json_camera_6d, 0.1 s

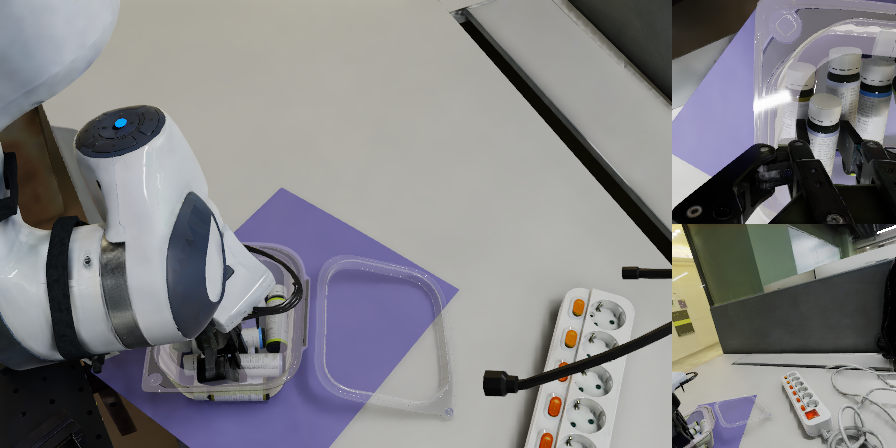R -104 142 944, 16 62 77, -5 -77 63, 24. Camera 864, 0 -63 -78
{"arm": {"position": [-0.104, 0.142, 0.944], "rotation": [-0.986, 0.141, 0.094, -0.050, -0.771, 0.635], "gripper": 0.024}}

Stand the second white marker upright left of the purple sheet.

{"arm": {"position": [-0.111, 0.130, 0.925], "rotation": [-0.986, 0.143, 0.080, -0.059, -0.767, 0.639], "gripper": 0.000}}
